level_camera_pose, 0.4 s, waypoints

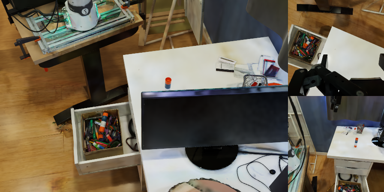R -26 845 1065, -10 98 18, 84 -2 55, 87. Camera 1205, 0 81 58, 100 0 0
R494711516490598518584498555087

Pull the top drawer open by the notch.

R475749498543586527578449537088
